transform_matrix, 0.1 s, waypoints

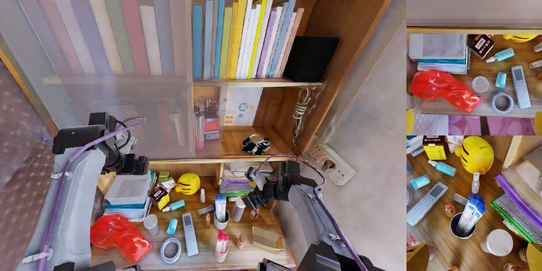R 268 -198 343, 50 54 -67, 76 -65 4, 75. L 276 257 475, 47 2 -88, 0 -100 -2, 93. Camera -83 21 872, 82 -5 -57, -4 -100 3
right matrix: 0.417 0.757 0.504 0.268 0.532 -0.653 0.539 -0.198 0.737 0.044 -0.675 0.343; gripper: 0.075
left matrix: 0.883 -0.005 0.470 0.276 -0.014 -1.000 0.017 0.257 0.470 -0.022 -0.882 0.475; gripper: 0.093

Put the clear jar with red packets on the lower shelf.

right matrix: 0.287 0.841 0.459 0.263 0.554 -0.537 0.636 -0.182 0.781 0.072 -0.620 0.315; gripper: 0.076
left matrix: 0.883 -0.004 0.470 0.276 -0.014 -1.000 0.017 0.257 0.470 -0.022 -0.882 0.475
